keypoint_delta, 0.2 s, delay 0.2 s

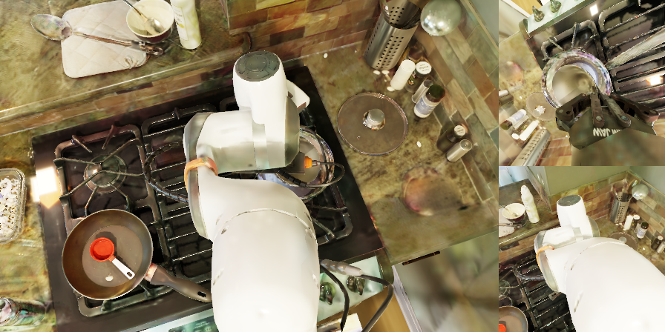R 50 876 358, 11 99 -2, -99 11 7, 3. Camera 1041, 0 93 36, 100 0 0

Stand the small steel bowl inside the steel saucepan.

R500520499498500501507500502
